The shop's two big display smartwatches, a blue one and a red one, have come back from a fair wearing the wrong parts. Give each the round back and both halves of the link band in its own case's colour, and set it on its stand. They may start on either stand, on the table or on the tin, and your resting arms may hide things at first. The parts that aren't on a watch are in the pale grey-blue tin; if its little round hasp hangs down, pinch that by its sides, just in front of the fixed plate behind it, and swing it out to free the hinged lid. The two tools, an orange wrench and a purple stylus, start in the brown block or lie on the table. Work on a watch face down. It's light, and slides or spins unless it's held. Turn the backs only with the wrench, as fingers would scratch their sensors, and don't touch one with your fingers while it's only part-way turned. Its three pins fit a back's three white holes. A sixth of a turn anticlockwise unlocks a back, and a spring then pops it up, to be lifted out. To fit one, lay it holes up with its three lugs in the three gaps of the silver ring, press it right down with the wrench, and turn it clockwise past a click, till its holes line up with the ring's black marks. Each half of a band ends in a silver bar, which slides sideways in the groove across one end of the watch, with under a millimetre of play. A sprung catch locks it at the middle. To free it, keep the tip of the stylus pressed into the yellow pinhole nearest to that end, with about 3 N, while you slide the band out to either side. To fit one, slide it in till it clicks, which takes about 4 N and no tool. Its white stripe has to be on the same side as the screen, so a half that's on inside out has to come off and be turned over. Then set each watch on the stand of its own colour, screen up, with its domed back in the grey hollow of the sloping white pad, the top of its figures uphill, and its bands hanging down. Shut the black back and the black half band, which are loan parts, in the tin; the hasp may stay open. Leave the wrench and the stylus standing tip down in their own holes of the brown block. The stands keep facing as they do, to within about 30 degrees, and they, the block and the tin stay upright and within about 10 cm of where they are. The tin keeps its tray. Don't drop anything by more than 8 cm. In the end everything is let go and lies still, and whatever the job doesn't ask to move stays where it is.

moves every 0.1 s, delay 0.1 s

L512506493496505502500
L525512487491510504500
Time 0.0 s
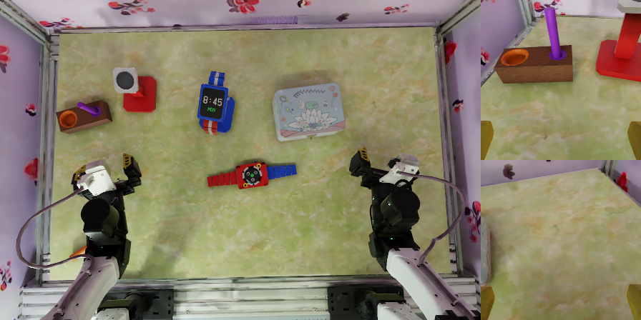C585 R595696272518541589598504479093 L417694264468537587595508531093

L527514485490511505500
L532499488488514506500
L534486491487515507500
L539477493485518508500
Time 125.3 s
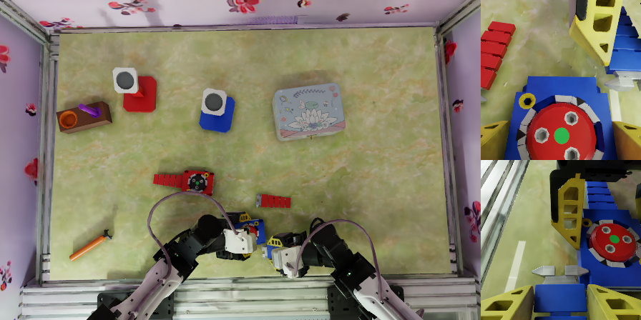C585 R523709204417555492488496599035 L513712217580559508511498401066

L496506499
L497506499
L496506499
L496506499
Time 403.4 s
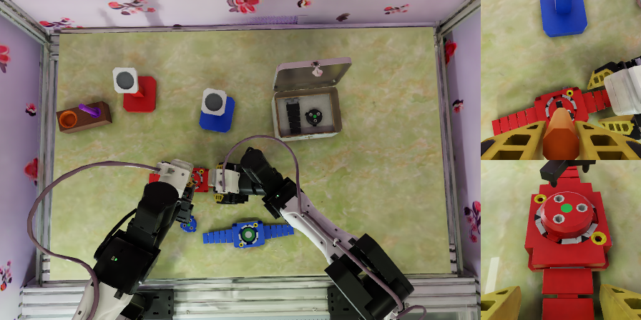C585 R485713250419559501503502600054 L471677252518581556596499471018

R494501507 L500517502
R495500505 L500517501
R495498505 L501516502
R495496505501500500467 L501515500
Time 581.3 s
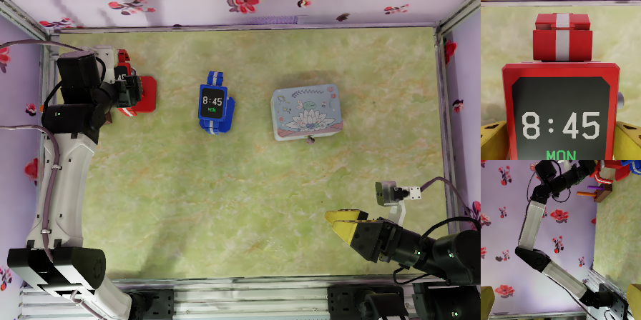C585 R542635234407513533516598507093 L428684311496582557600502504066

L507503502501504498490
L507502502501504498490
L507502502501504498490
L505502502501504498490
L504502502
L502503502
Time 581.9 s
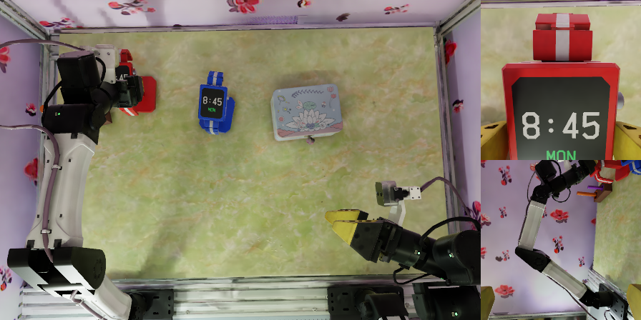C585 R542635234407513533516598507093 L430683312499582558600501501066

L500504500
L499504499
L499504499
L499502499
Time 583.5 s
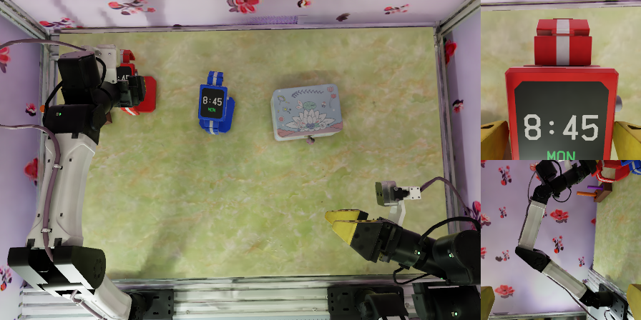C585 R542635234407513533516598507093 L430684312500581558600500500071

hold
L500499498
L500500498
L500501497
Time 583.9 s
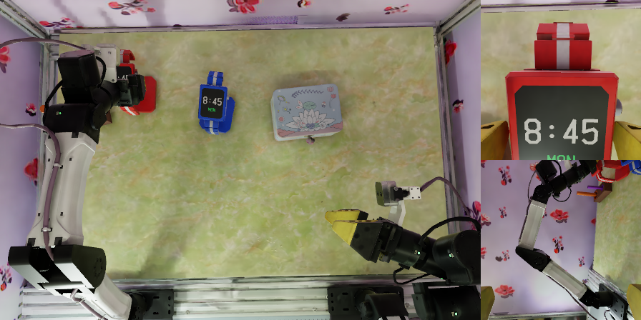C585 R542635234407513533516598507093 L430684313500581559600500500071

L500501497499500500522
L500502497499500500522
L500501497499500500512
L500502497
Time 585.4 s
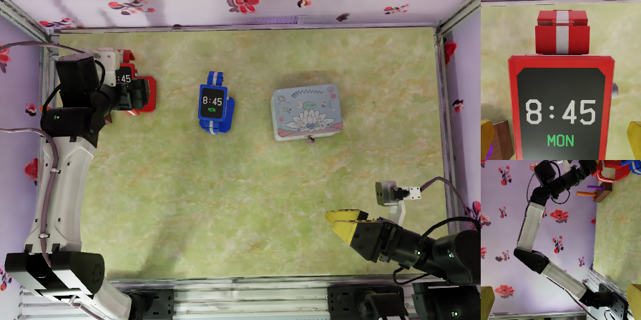C585 R542635234407513533516598507093 L430682310500581558600500500092

L500474494505500500500
L500484496503500500500
L500489496
L499489496
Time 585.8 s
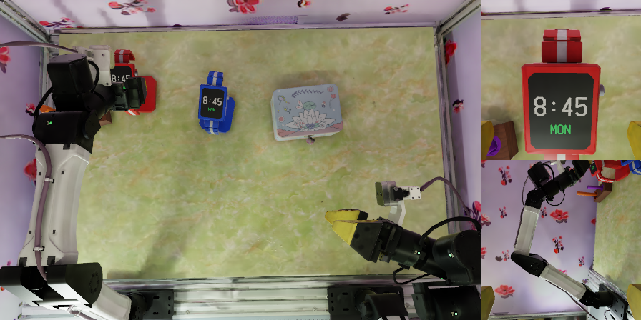C585 R542635234407513533516598507093 L430677309500579561600500500092

L499489496
L499488497
L500488498
L500491499
L500496500
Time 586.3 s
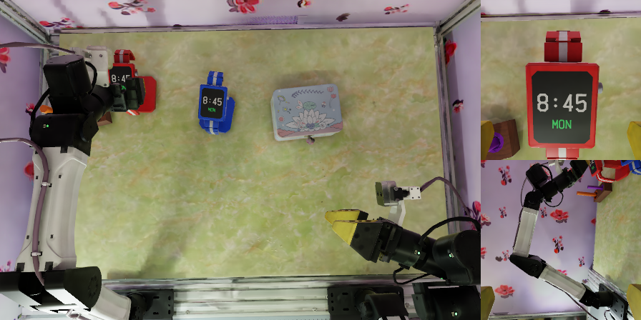C585 R542635234407513533516598507093 L430674308500578562600500500092

hold
L500504501
L500503500
L500503500
L500503501
L500503501
L500503501
L500502501
L500502501
L500495492501500500500
L500488482
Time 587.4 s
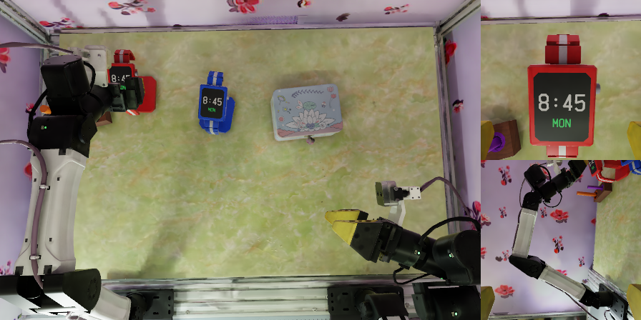C585 R542635234407513533516598507093 L430673308500578562600500500092

L504481474502501500500
L506467472506501501500
L509464469507502501500
L512470466506503500500
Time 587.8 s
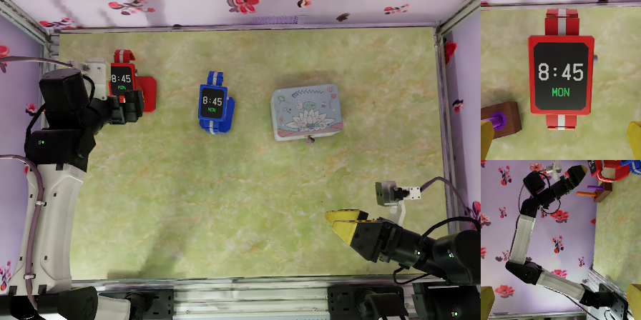C585 R542635234407513533516598507093 L431671299500579561600500500092

L513478467505503500500
L515484472504504500500
L515486478504504500500
L511488488504503500500
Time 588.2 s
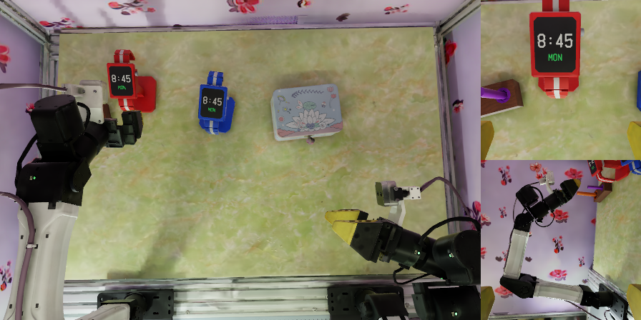C585 R542635234407513533516598507093 L433666287500578562600500499092

L510489490504503501500
L509489491504503501500
L510490490504503500500
L509488492504502500500
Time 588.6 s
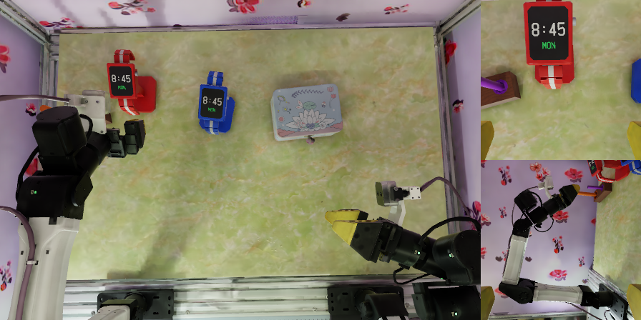C585 R542635234407513533516598507093 L434665283501578562600500498092

L509488493504502500500
L509489494504502500500
L509491493503502500500
L508491493503502500500
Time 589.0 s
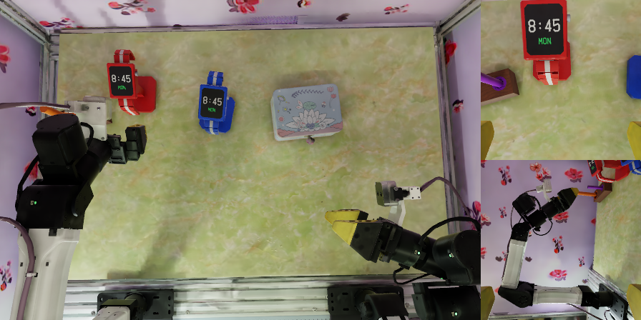C585 R542635234407513533516598507093 L436664280502578563600500497092

L507491495503502500500
L506493497503502500500
L506494499
L506494500
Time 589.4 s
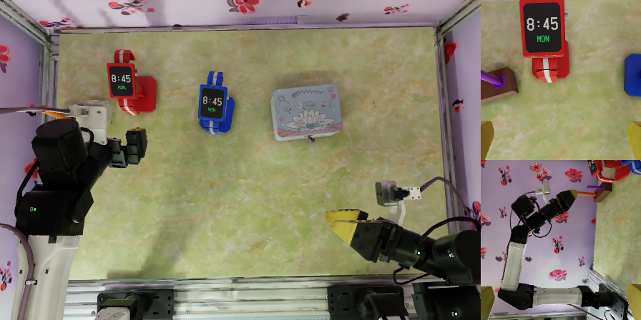C585 R542635234407513533516598507093 L436663278502577564600500496092

L506493501
L505493501
L505493501
L503495501
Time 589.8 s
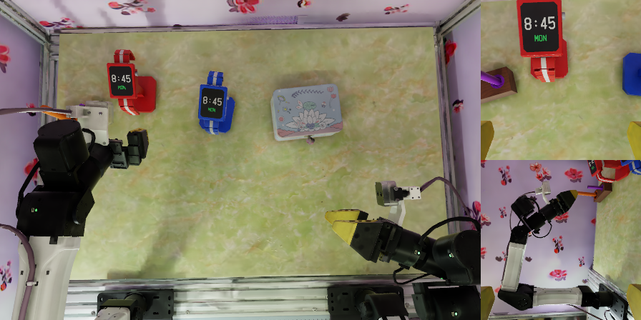C585 R542635234407513533516598507093 L437663278503577564600500495092

L501497502
L500499502
L500499503
L500499502
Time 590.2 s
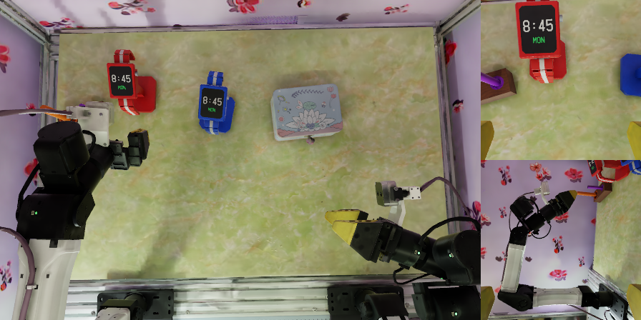C585 R542635234407513533516598507093 L438662278503576565600500495092

L500499502
hold
hold
hold
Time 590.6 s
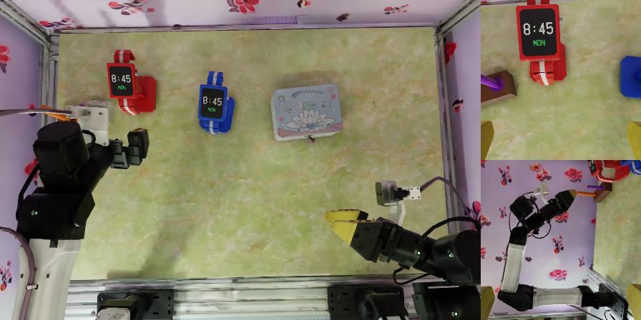C585 R542635234407513533516598507093 L438662278503576565600500495092

hold
hold
hold
hold
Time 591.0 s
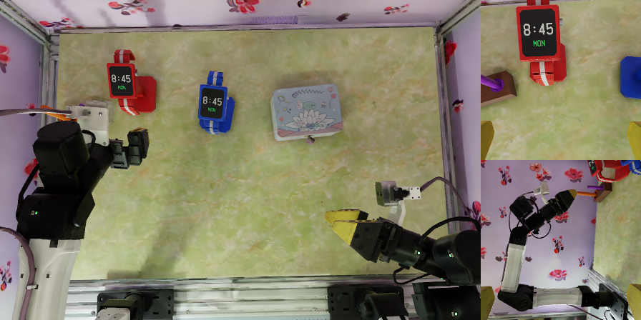C585 R542635234407513533516598507093 L438662278503576565600500495092

hold
hold
hold
hold
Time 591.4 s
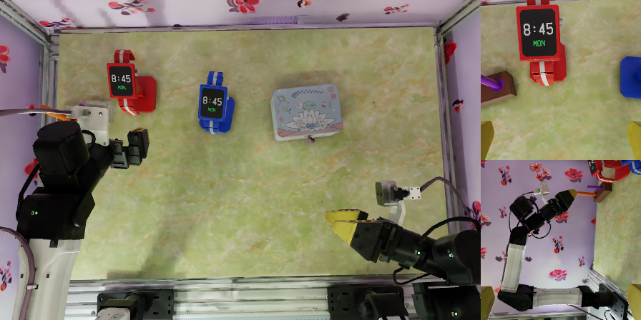C585 R542635234407513533516598507093 L438662278503576565600500495092

hold
hold
hold
hold
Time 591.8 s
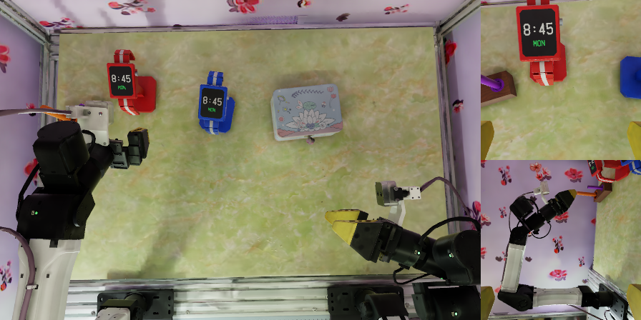C585 R542635234407513533516598507093 L438662278503576565600500495092

done
